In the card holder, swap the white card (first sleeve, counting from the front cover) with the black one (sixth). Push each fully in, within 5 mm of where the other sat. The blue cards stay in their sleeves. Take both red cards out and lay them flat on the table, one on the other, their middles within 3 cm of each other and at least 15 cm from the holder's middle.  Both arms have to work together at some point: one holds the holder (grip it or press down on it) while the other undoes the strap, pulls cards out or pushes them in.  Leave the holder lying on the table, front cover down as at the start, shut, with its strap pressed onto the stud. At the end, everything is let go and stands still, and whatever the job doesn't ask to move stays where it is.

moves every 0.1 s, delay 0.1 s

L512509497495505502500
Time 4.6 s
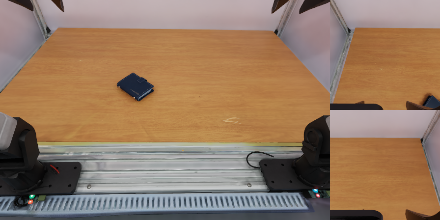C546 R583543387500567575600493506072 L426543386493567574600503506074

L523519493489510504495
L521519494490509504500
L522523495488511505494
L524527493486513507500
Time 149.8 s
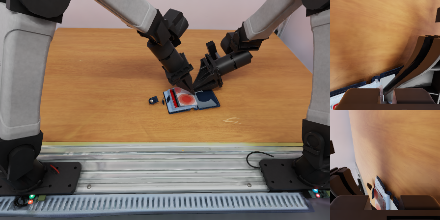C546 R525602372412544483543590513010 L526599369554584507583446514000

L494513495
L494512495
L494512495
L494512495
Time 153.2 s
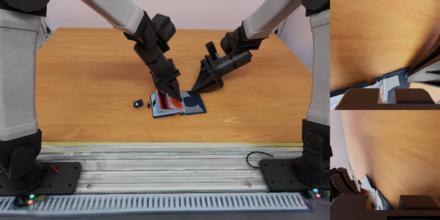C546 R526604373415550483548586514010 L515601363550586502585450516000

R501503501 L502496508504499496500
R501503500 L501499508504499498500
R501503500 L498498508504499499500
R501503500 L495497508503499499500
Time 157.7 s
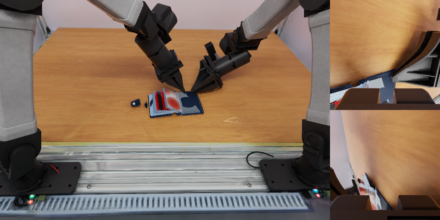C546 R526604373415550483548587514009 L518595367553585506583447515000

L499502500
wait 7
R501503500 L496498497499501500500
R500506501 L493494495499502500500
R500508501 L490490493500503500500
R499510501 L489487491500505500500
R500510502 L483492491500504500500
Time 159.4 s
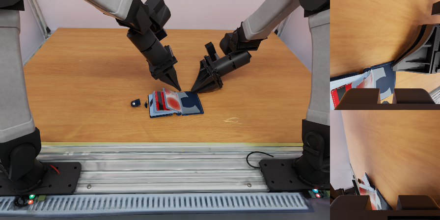C546 R526604373415549483548587513009 L513591364554584505583446512000

R501510502 L483505494
R501510502 L482505494
R500510501 L483504495
R500510501 L483505495
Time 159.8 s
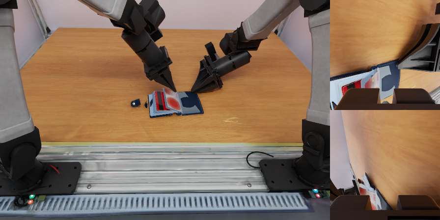C546 R526604373415549483548587513009 L510591363554584505583446512000

R501510502 L483505495
R501510502 L485505495
R501510502 L488505495
R500510501 L490505495
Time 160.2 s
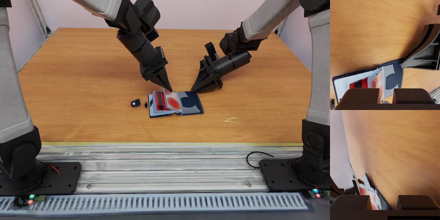C546 R526604373415549483547587513009 L507591363554584505583446511000

R500510501 L491505496
R501510501 L492504496
R501510502 L492504497
R501510501 L493504497
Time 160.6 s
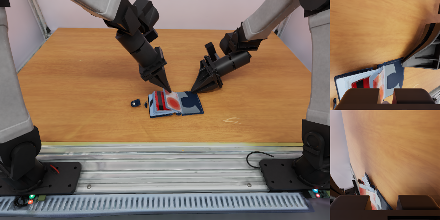C546 R526604373415549483547587513009 L506591362554584504584446511000

R500510501 L496503498
R501510501 L498501498
R501510502
R501510501
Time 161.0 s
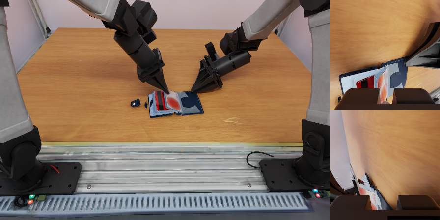C546 R526604373415549483547587513009 L505592362553585503584447511000

R501510501
R501510501
R500510501
R500510501 L501504500
R501510501 L502507500
R501510501 L503510501
R501510501 L504512502
R501510501 L503513501499500499500
R501510501 L501516499499500499500
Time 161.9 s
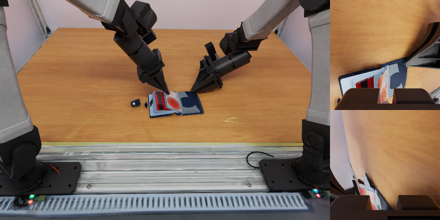C546 R526604373415549483547587513009 L505593362554584505583446510000

R501510501 L500518498498500498500
R501510501 L498518498497500499500
R501510501 L496516499497500498500
R501510501 L495515499498500497500
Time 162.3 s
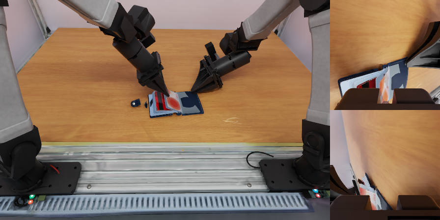C546 R526604373415549483547587513009 L505594362557582505582443510000

R501510501 L493515498498500496500
R500510501 L492514497498500496500
R500510501 L490514497498500498500
R501510501 L489514497499500499500
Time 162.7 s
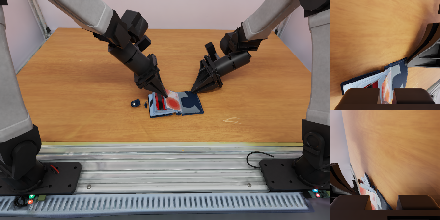C546 R526604373415549483547587513009 L504596362563578505577437510000

R501510501 L490514497499500499500
R501510501 L490513497500500499500
R501510501 L490512497
R501510501 L490512497500501500500
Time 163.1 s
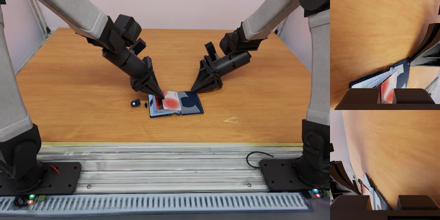C546 R526604373414549483547587514009 L501597362566575505574434511000

R501510501 L491511497
R501510501 L491511497500501499500
R501510501 L493510498
R501510501 L494510498
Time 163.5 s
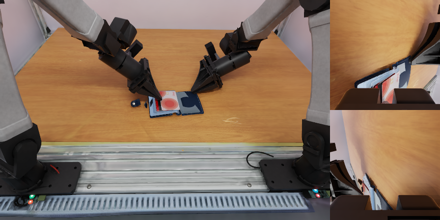C546 R526604373414549483547587514009 L499598361569573505572431510000

R501510501 L495510499
R501510501 L496510499500499503500
R501510501 L496510499500499503500
R501510501 L496509499499499503500
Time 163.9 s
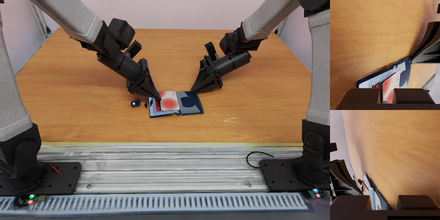C546 R526604373414549483547587514009 L499598361569572505571430509000

R501510501 L496509499499499503500
R501510501 L496509499499499503500
R501510501 L497508499499499503500
R501510501 L497507499
R501510501 L497507499
R501510501 L497507499
R501510501 L498507499
R501510501 L498507499
R501510501 L498506499
R501510501 L498506499
R501510501 L498506499
R501510501 L498506499
R501510501 L498506499
R501510501 L498506499
R501510501 L498506499
R501510501 L498506499
R501510501 L498505499
R501510501 L498506499
R501510501 L498503499
R501510501 L498501499
R501510501 L498499499
R501510501 L499496500
R501510501 L494495503501500499500
R501510501 L490494506501500497500
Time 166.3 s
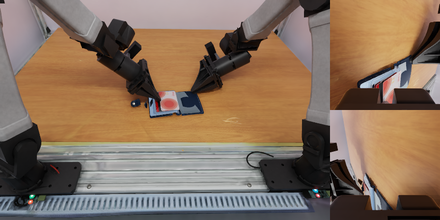C546 R525604373414549483547587514009 L499598361569572505571431510000

R501510501 L486493509501500494500
R501510501 L485491512502500492500
R501510501 L492494511503501493500
R501510501 L502491508503503491500
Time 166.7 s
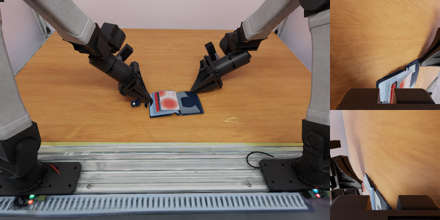C546 R525604373414549483547587514009 L491602362568573505572432514000

R501510501 L509489506504504491500
R501510501 L509492506504503492500
R501510501 L509492506503502493500
R501510501 L509492506503502494500
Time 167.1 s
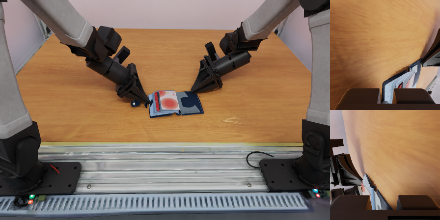C546 R525604373414549483547587514009 L490603362571571505570429513000

R501510501 L509494507503502495500
R501510501 L509497508503501496500
R501510501 L509500508503501497500
R501510501 L509503508504501498500
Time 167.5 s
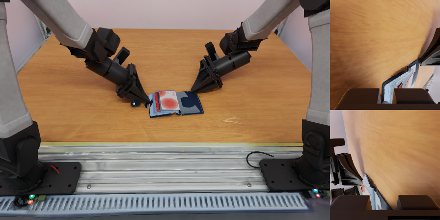C546 R525604373414549483547587514009 L491602363573568504567427513000

R501510501 L509505509503501499500
R501510501 L508508509503500500500
R501510501 L508508509504500501500
R501510501 L508508509504500503500
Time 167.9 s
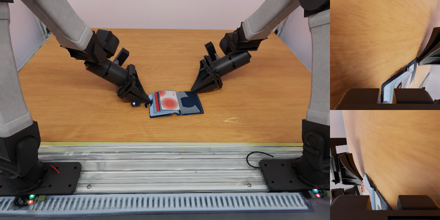C546 R525604373414549483547587514009 L491602363576565503564424513000

R501510501 L508508509505500504500
R501510501 L508508509505499504500
R501510501 L508507509505499504500
R501510501 L508508509505499504500
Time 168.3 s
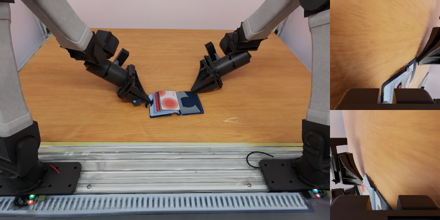C546 R526604373414549484547587514009 L491602363577564503563424513000

R501510501 L508508509505499504500
R501510501 L508508509505499504500
R501510501 L508508509504499505500
R501510501 L508508509504499505500
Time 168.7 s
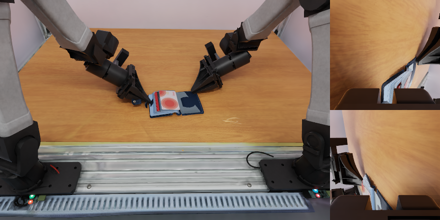C546 R526604373414549484547587514009 L491602363577564503563424513000

R501510501 L508507509504499505500
R501510501 L508507509504499505500
R501510501 L508508509504499505500
R502507500 L508507509505499505500
R503505499 L508507509504499505500
R503503498 L508508509504499505500
R503500496 L508508509504499505500
R503500496 L508507509505499505500
R503501496 L508507509504499505500
R502495496 L508508509504499505500
R502489496 L508508509505499505500
R498487490500500500500 L508507509504499505500
R492486484500501503500 L508508509504499505500
R488485478498502505500 L508507509504499505500
R483483472494502507500 L508507509504499505500
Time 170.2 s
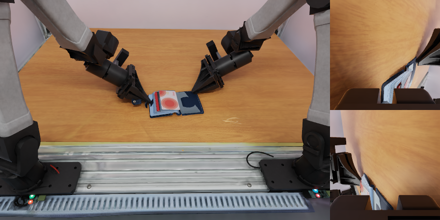C546 R526604373415552488550585517009 L491602363577564503563423513000

R484484473492500506500 L508508509505499505500
R484483473490499507500 L508508509505499505500
R484482476492499508500 L508508509504499505500
R484481476493499509500 L508507509504499505500
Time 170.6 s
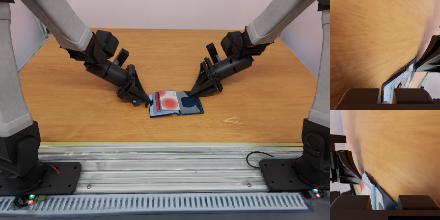C546 R524604368415552491550585516009 L491602363577564503563423513000

R486481478493498508500 L508508509504499505500
R486483482493498508500 L508508509505499505500
R486484486494497507500 L508508509505499505500
R486485487494497507500 L508508509504499505500
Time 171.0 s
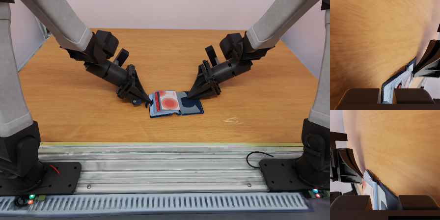C546 R521604365414550492549586514009 L491602363577564503563423513000

R486486488495496507500 L508508509504499505500
R486487488495496507500 L508508509505499505500
R486488488495496507500 L508508509505499505500
R489488488494496507500 L508508509505499505500
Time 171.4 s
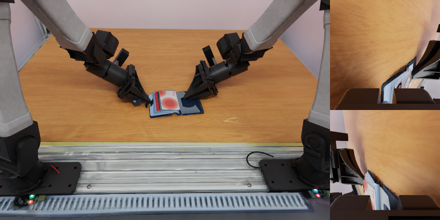C546 R519604365414550492549586514009 L491602363577564503563423513000

R492489488493497506500 L508508509504499505500
R493489488494497506500 L508508509504499505500
R494489488494496506500 L508508509505499505500
R494489488494496506500 L508508509505499505500
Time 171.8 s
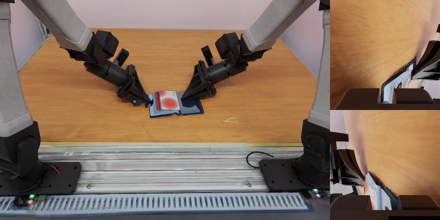C546 R518604365414550492549586513009 L491602363577564503563423513000

R494488488495496506500 L508508509504499505500
R494488488495496506500 L508508509504499505500
R495489490495496506500 L508508509505499505500
R498489494496497506500 L508508509505499505500
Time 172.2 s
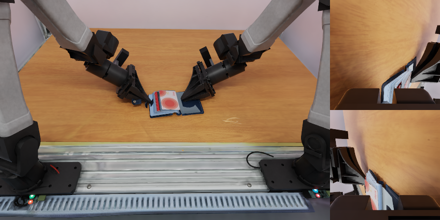C546 R517604363414549490548587513009 L491602363577564503563423513000

R499491498498498505500 L508508509504499505500
R499493501500499504500 L508508509504499505500
R500496503 L508508509505499505500
R500498503 L508508509505499505500
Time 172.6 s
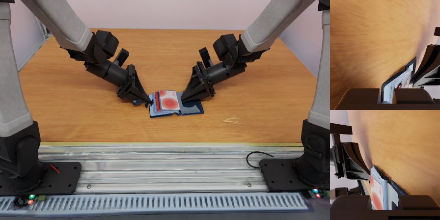C546 R516602361412545486544589511009 L491602363577564503563423513000

R500499503 L508508509504499505500
R500500503 L508508509504499505500
R500500503 L508508509504499505500
R500500503 L508508509504499505500
R500500503 L508507509504499505500
R500500503 L508507509504499505500
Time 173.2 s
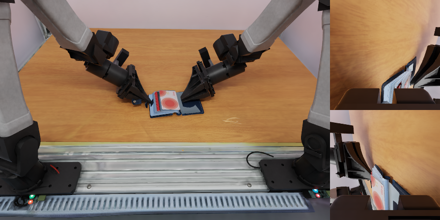C546 R516601361412544486543590511009 L491602363577564503563423513000

R500500502 L508508509505499505500
R500500502 L508508509505499505500
R500500502 L508508509504499505500
L508508509504499505500
L508508509504499505500
L508508509504499505500
L508508509504499505500
L508507509504499505500
L508507509504499505500
R498500501 L508507509505499505500
R495501501 L508508509504499505500
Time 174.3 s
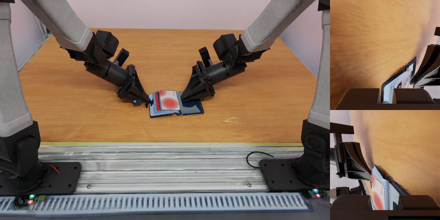C546 R516601361412545486543589511009 L491602363577564503563423513000

R494502500 L508508509504499505500
R493503498 L508508509504499505500
R492504496 L508508509504499505500
R491504494497499499500 L508507509504499505500
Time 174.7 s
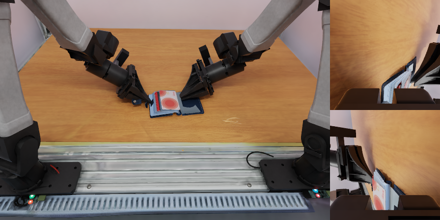C546 R515601363411544489543589513009 L491602363577564503563423513000

R491505492496499499500 L508507509504499505500
R491506493497499499500 L508507509504499505500
R493506494497499499500 L508508509505499505500
R496506493497499498500 L508507509505499505500
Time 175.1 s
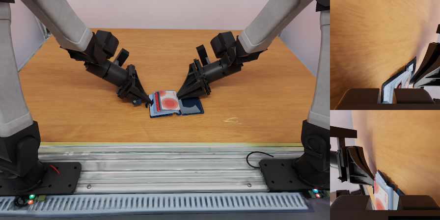C546 R513601363411544489543590513009 L491602363577564503563423513000

R497505493497499499500 L508508509504499505500
R497505494 L508507509504499505500
R497505494 L508508509504499505500
R498505493 L508508509504499505500
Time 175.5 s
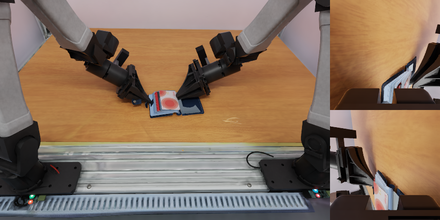C546 R512601363411544489543590512009 L491602363577564503563423513000

R498504494 L508507509504499505500
R499502496 L508507509504499505500
R500502498 L508508509505499505500
R501501498 L508507509505499505500
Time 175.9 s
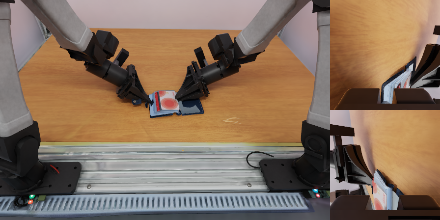C546 R512602362411544487543589512009 L491602363577564503563423513000

R501501498 L508508509504499505500
L507508509504499505500
L508508509504499505500
L508507509505499505500
L508507509504499505500
R499500499 L508508509504499505500
R497500498 L508508509504499505500
R496500498 L508508509504499505500
R495500498 L508508509504499505500
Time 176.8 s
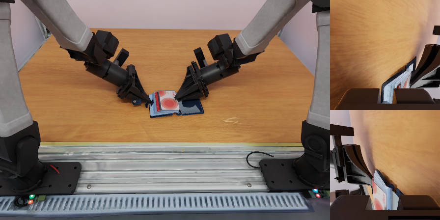C546 R511602361411544487543590512009 L491602363577564503563423513000

R497501499 L508508509504499505500
R498501499 L508508509504499505500
L508508509504499505500
L508508509504499505500
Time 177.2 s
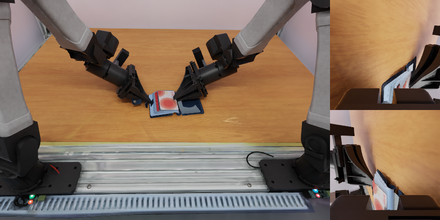C546 R510602361411544487543589512009 L491602363577564503563423513000

L507508509504499505500
L507507509504499505500
L508508509504499505500
L508508509504499505500
L508507509505499505500
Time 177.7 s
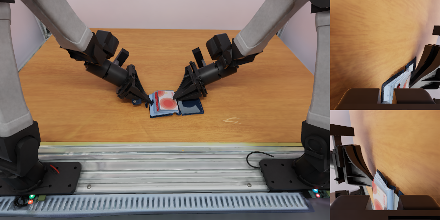C546 R510602361411545487543589511009 L491602363577564503563423513000

L508507509505499505500
L507508509504499505500
L507508509504499505500
L508508509504499505500
L508507509504499505500
L508508509504499505500
L508508509505499505500
L507508509504499505500
L505505507504499505500
L504503505505499505500
L502500503505499505500
L500498500504499505500
L500498501504500504500
L500498501503500503500
L501491502503500503500
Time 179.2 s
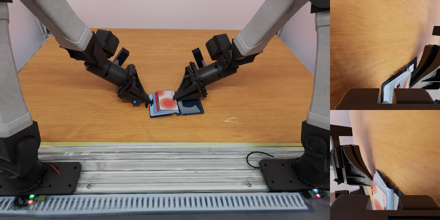C546 R510602361411545487543589511009 L491602363576565504564424512000

L501484502504500503500
L502478503504500502500
L505471505505501499500
L513470507506501500500
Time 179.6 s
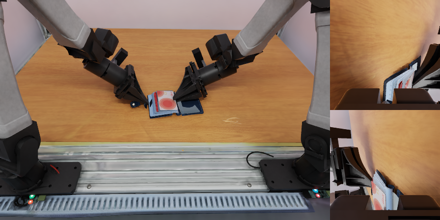C546 R510602361411545487543589511009 L489602361572570503569429515000

L520470509507502501500
L525470511507502501500
L524469514507501498500
L523467516507500496500
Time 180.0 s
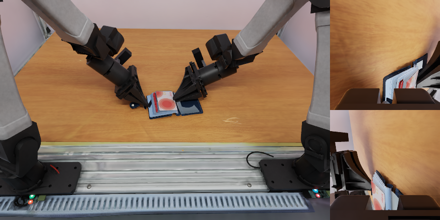C546 R510602361411545487543589511009 L490603359565576501576436514000

L525466515506500496500
L526465515506500496500
L528464515506500495500
L528464515506500494500
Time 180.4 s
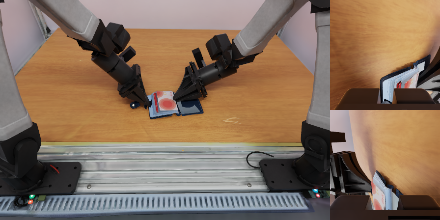C546 R510602361411545487543589511009 L491603359560580501579441514000

L527464514506500493500
L524465514505500492500
L523466514505500491500
L523466513505500490500
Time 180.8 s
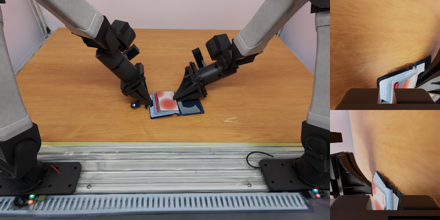C546 R510602361411545487543589511009 L493602359556583501582444514000

L522466513505500489500
L522466513505500489500
L519469511505501490500
L515474507504501491500
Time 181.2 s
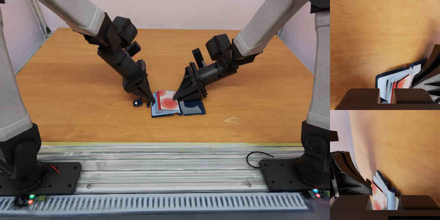C546 R510602361412545487544589511009 L495600361557582503581443513000

L513480505503501492500
L510486504502501494500
L503495499
L496506496
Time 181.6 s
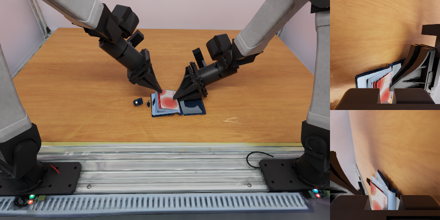C546 R510602361411544487543589511010 L500592363565576506575435510000

L494509496498500503500
L494509497498500503500
L494509497498500503500
L495508497499500503500
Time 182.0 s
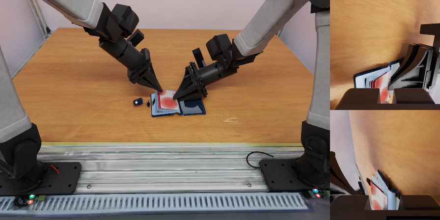C546 R510602361411545487543589511010 L500591363565576505575435510000

L496508497
L496508498
L496508498
L497506498
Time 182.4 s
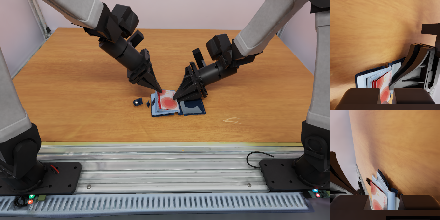C546 R510602361411545487543589511010 L499592363564576505576435510000

L498505499
L499504499
L499503500
hold
